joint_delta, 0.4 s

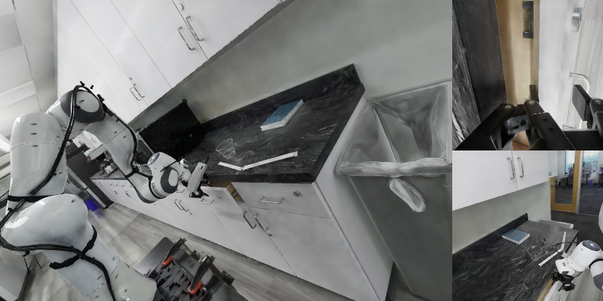R joints 31 38 -1 -138 1 201 -64, 490 277 -67, 38 20 -90, -92 -1 -39, 42. Camera 120 -692 382, 50 81 -30, 62 -58 -53

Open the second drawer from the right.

R549452490444536452509499
